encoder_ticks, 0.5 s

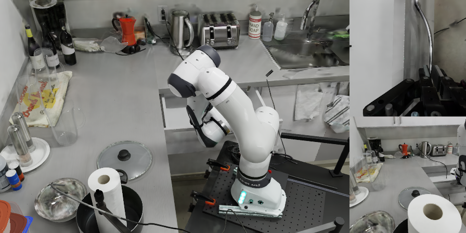R joints 0 48 -39 -151 8 200 -59, 231 -385 -72, -13 -49 -86, -47 79 -39, 11. Camera -77 952 1165, 31 -71 -64, -92 -40 0
2049,2599,1609,329,2137,4324,1372,11

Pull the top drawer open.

2056,2586,1612,308,2131,4317,1381,24
